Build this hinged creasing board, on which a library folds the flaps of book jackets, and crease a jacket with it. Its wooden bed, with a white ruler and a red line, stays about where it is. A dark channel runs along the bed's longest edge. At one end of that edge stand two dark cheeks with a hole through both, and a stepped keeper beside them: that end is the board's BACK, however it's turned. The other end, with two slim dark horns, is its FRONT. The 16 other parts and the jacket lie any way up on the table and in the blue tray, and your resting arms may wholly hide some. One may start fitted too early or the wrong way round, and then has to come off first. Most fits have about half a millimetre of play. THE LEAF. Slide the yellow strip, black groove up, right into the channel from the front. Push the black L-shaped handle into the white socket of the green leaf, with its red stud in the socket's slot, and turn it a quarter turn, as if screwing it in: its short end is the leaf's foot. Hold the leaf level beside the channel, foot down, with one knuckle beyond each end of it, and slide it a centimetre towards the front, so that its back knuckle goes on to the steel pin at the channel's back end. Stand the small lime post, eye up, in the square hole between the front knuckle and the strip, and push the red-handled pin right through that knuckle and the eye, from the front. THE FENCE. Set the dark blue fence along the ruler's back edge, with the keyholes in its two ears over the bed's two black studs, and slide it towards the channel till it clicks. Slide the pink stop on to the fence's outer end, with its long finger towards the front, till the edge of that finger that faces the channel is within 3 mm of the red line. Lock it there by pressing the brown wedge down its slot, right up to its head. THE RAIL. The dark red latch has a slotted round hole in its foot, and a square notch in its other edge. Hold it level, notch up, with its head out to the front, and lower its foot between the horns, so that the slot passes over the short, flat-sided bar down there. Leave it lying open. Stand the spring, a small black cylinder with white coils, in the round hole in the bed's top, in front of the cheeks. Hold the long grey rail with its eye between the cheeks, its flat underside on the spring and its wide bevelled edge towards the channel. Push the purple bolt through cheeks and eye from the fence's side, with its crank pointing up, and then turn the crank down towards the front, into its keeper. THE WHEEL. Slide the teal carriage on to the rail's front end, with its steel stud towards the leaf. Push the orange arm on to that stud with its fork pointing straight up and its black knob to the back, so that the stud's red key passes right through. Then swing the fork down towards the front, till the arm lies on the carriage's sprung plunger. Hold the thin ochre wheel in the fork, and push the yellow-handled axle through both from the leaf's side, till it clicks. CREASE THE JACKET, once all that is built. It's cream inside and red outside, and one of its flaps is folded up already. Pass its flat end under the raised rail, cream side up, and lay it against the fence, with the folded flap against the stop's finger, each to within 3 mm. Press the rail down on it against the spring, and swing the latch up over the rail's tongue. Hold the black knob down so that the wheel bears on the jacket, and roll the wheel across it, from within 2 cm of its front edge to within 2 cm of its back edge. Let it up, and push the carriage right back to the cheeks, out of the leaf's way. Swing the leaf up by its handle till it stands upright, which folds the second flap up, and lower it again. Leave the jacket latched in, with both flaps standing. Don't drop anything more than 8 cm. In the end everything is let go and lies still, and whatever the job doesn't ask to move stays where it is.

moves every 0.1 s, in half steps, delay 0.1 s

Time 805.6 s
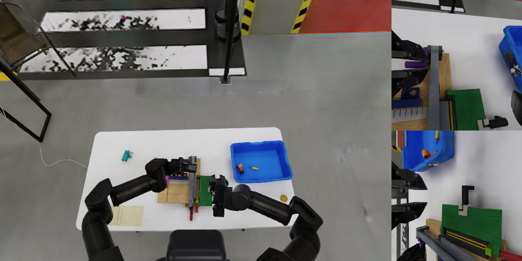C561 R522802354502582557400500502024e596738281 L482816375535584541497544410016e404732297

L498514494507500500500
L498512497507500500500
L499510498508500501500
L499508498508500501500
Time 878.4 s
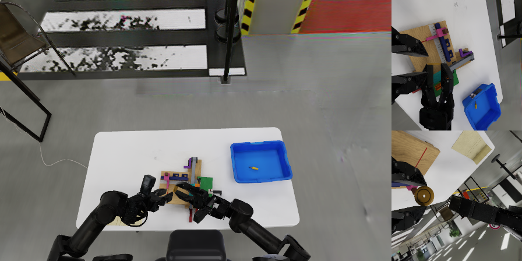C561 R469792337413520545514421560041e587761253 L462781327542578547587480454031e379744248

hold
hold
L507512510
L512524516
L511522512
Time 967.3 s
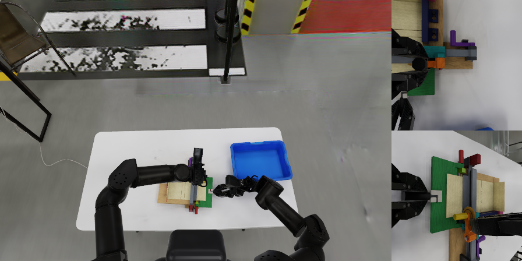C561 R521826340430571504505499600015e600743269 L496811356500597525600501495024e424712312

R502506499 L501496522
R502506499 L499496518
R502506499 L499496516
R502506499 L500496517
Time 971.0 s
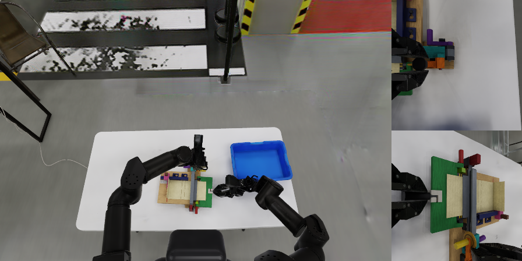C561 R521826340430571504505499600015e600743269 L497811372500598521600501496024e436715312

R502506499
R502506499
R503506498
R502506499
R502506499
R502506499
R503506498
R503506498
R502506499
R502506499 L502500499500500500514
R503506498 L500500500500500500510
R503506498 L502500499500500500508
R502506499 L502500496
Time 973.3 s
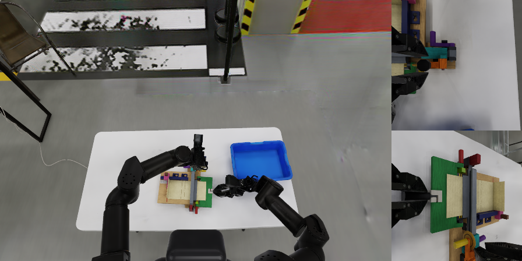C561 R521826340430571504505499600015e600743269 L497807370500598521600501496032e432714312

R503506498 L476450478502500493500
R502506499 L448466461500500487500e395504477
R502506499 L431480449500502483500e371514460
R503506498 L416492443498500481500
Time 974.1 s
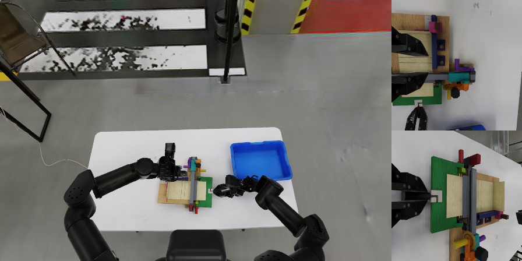C561 R521826340430571504505499600015e600743269 L472796352520596520598481496032e392712296

R503506498 L417490440500500480500
R502506499 L426492448501500484500
R502506499 L437494457499500488500e450494427
R503506498 L453494465499500488500e464496442
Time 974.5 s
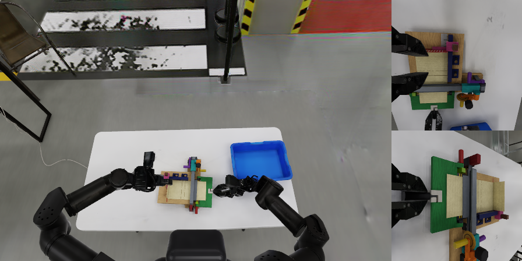C561 R521826340430571504505499600015e600743269 L457795341532593520595468496032e376709280

R503506498 L459496473500500490500
R502506499 L478498484
R502506499 L492500496
R503506498
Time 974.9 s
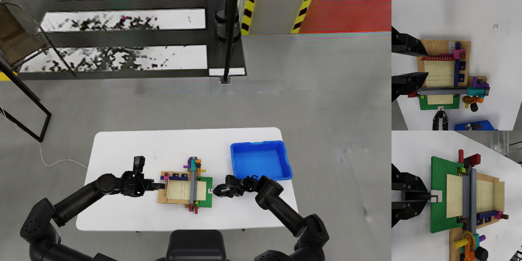C561 R521826340430571504505499600015e600743269 L450794337537591519593463497032e370708271

R503506498
R502506499
R502506499
R503506498
R503506498
R503506498
R503506498
R502506499
R502506499
R503506498
R502496499498500497504
R500488500495498494500
R500474500496498488500
R498466501499498486490
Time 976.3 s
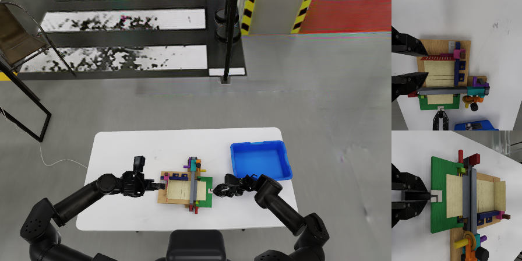C561 R521825340432573503506502600016e600742270 L450794337537591519593463496032e371708271

R496460501501498484490
R493460500501498484504
R488458501501496484500
R486458501501496484490
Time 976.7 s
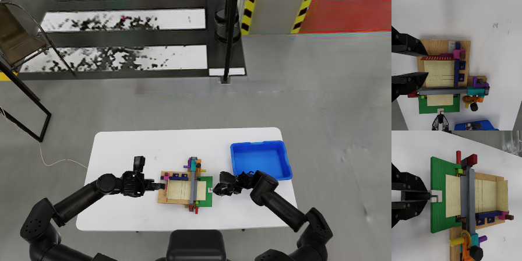C561 R521820340442581502506502600016e602739272 L450794337537591519593463496032e371708271

R481458502502498486490
R478458501500498487490
R476460501500498487490
R472460503502496486490
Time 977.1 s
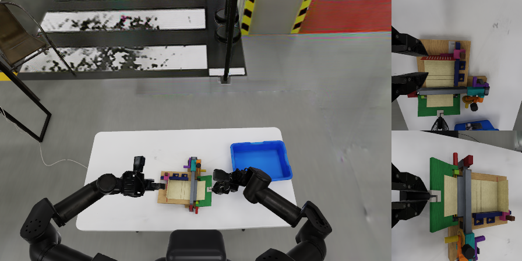C561 R519814340452588501506502600016e600737277 L450794337537591519593463496032e371708271

R470462503502496486490
R465462504500496487490
R462462503500496487490
R460462503502496486490
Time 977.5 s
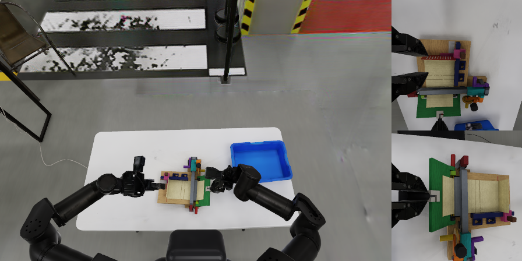C561 R516809340463593500507502600016e595735284 L450794337537591519593463496032e371708271

R457466503502496486490
R454468502502496486490
R454472502502496486490
R454476502502494489504
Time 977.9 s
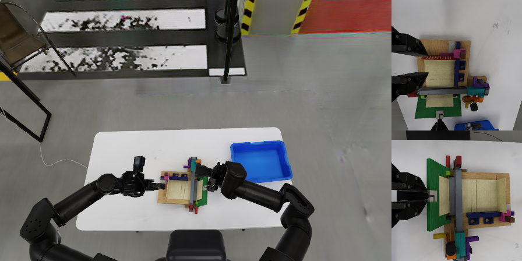C561 R510804341474597500508502600016e587732293 L450794337537591519593463496032e371708271

R456482501500494487490
R458484501501496484494
R460488500501496484494
R464492499500496487494
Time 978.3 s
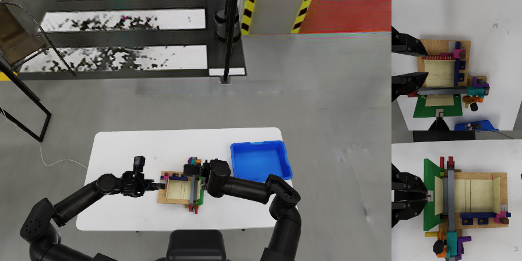C561 R503800341484599500507501600016e576728301 L450794337537591519593463496032e371708271

R474494499500498490490
R477496500500498493490
R480498500500498493490
R482498499500498493504
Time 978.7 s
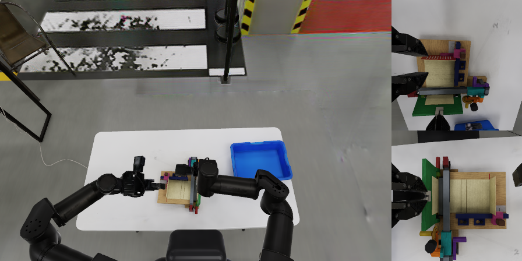C561 R499799342491600499507501600016e567726306 L450794337537591519593463496032e371708271

R486498498
R487500500500498497490
R487500500499498496490
R489500498500498497504
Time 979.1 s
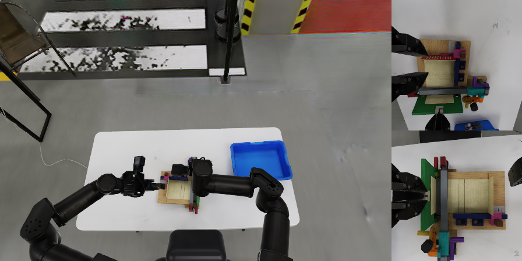C561 R496799342495600499506501600016e563724308 L450794337537591519593463496032e371708271

R494500499
R499500498500498500490
hold
R499500498500498500504
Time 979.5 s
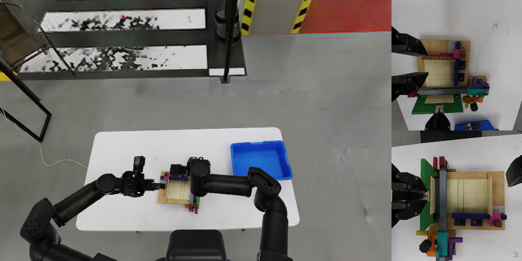C561 R496799342496600499506501600016e561724308 L450794337537591519593463496032e371708271

hold
R506502498500500503490
R514502499499500506490
R527506499500500513504
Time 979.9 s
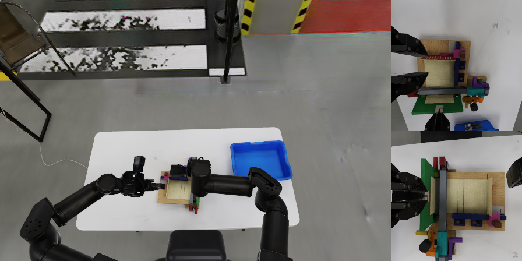C561 R496799342495600499505501600016e563724307 L450794337537591519593463496032e371708271

R533506497500500517500
R539510498500502517490
R539514498499502516490
R540518497499504516504
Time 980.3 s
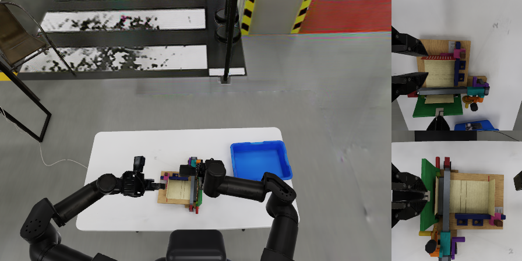C561 R501800342483599500503501600016e575728302 L450794337537591519593463496032e371708271

R543520497499504516500
R540524497499504516490
R536522498499502516490
R533526497499502516490
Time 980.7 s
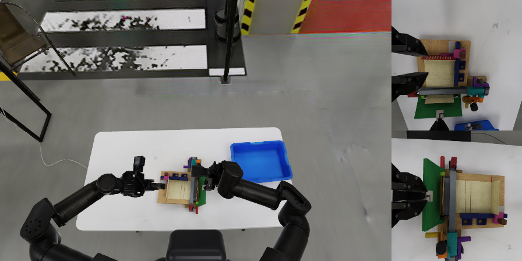C561 R508803341471596500504501600016e587732293 L450794337537591519593463496032e371708271

R533528497499504516490
R533532497499504516490
R533534497499502516490
R529536498499502516490
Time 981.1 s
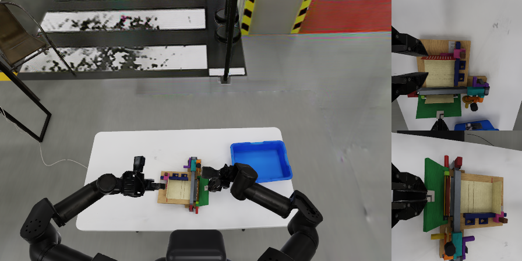C561 R513807341460591501503501600016e595735284 L450794337537591519593463496032e371708271

R526536498499504516490
R523538497499502516490
R522538499499502516490
R519538498498502517490
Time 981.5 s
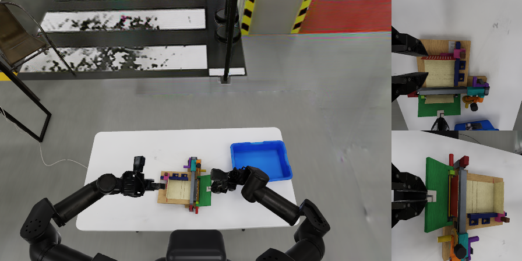C561 R517813341449586501503501600016e600737277 L450794337537591519593463496032e371708271

R516538498499502516490
R512538499501502514504
R509536498500502513490
R506530498497502510494
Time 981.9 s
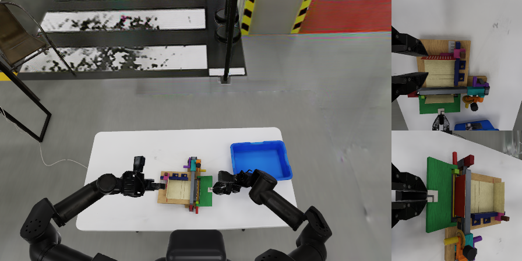C561 R519819341439579502503500600016e601739273 L450794337537591519593463496032e371708271

R503524498498502507494
R500520497499502506494
R502516499500500507490
R502512499499500506490
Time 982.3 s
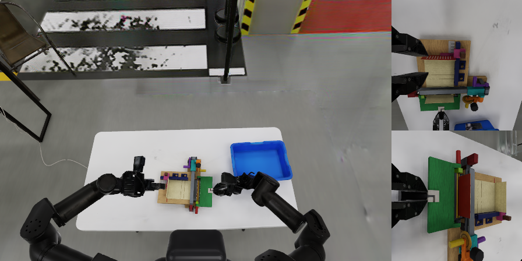C561 R520824341435576502504501600016e600741271 L450794337537591519593463496032e371708271

R500512500499500506504
R499512498499500506500
R499510498
R499506498
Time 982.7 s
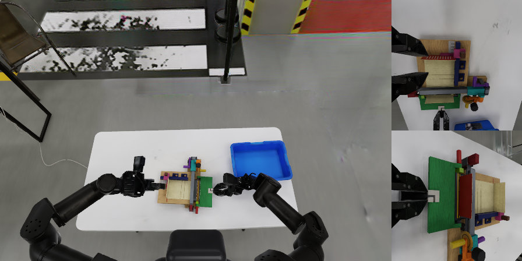C561 R520825341432573502503501600015e600743271 L450794337537591519593463496032e371708271

R499506498
R499506498
R499506498
R499506498
R499506498
R499506498
R499506498
R499506498
R499506498
R499506498
R499506498
R499504498500500500514
R499502498500500500509
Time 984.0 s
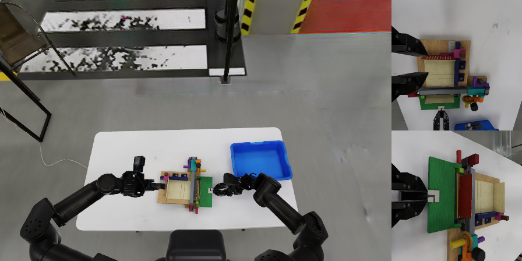C561 R520825341432573502503501600016e599743271 L450794337537591519593463496032e371708271

R499500498500500500506
hold
R506490501
R513484500
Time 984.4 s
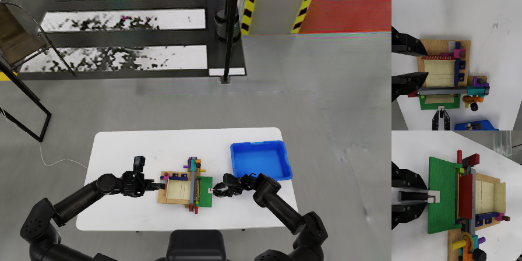C561 R520826340432573502503501600024e600743270 L450794337537591519593463496032e371708271

R524474502
R531468504
R534464505
R534464505
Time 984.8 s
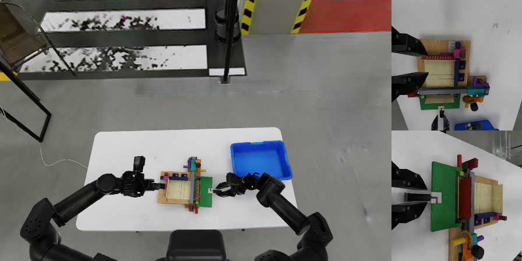C561 R523821340431573501503501600024e603740269 L450794337537591519593463496032e371708271

R532468506
R526472505
R515480506
R505488506
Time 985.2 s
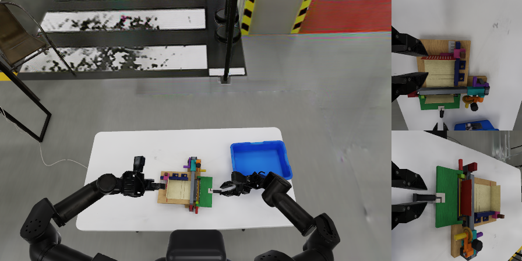C561 R528817340432573501503501600024e606737268 L450794337537591519593463496032e371708271

R502494506
R502494506
R502494506
R502494506
R502496503
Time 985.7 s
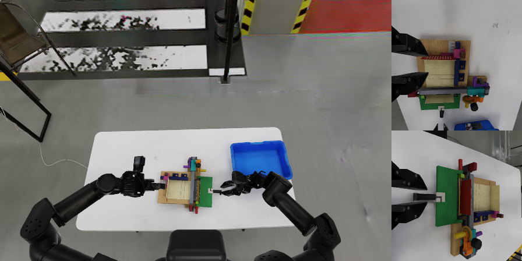C561 R529816340432573502503501600024e606736267 L450794337537591519593463496032e371708271

hold
hold
hold
hold
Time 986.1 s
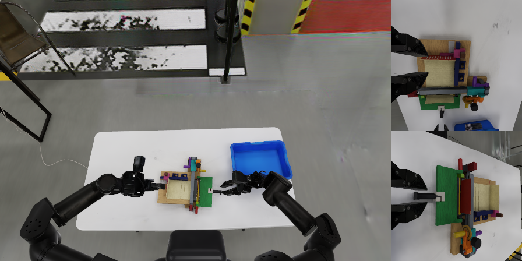C561 R529816340432573502503501600024e606736268 L450794337537591519593463496032e371708271

hold
hold
hold
hold
